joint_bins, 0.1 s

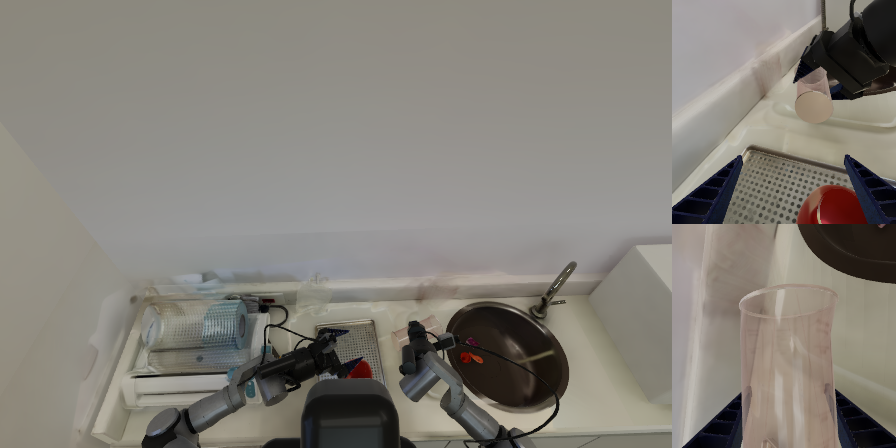R joints -22 -46 22 -130 -7 86 36, 467 -268 81, 76 -22 -61, -65 -22 -72, 63. L joints -36 53 -43 -122 52 23 93, 397 -49 149, 44 -86 -25, -90 -42 -12, 89. Camera -86 -21 1191, 69 1 -72, -2 -100 -3

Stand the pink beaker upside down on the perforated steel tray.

124 134 133 126 135 132 130 140 128 128 128 128 128 128 128 217
